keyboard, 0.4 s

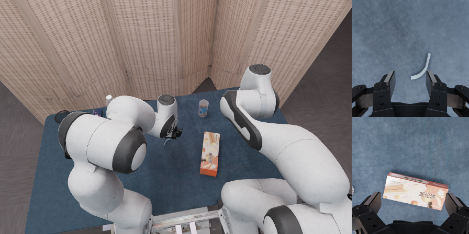R 269 823 507, 1 100 -2, 5 -2 -100, 85. L -49 1017 545, 0 100 1, -98 0 18, 42. Camera 1127, -1 83 55, 100 2 0

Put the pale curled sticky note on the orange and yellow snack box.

L> a16 f31 w13 e21 x1
